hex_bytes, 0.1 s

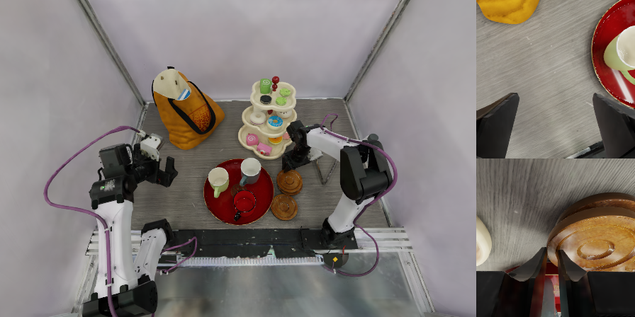R 192 811 407, 0 100 1, 37 2 -93, 12. L -274 633 330, 32 61 72, 91 1 -42, 86. Camera 854, -2 87 50, 100 2 0

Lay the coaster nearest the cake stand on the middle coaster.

800800800800800800FFF800800800800800800000
